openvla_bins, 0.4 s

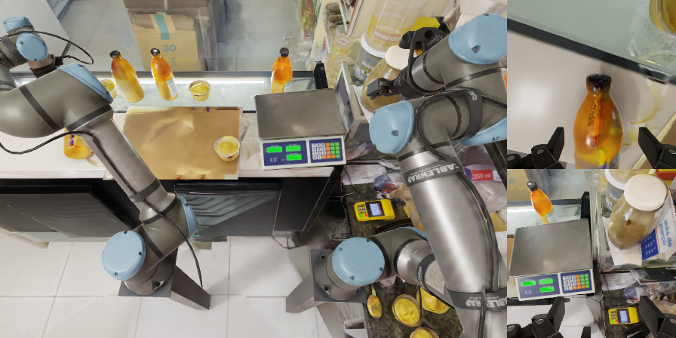R 353 -189 730, 3 1 100, 100 2 -3, 88. L -742 -251 1120, 7 69 72, 95 -27 17, 87. Camera 956, 1 -51 -86

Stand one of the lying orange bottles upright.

128 128 128 128 128 128 255 132 156 150 128 128 128 254
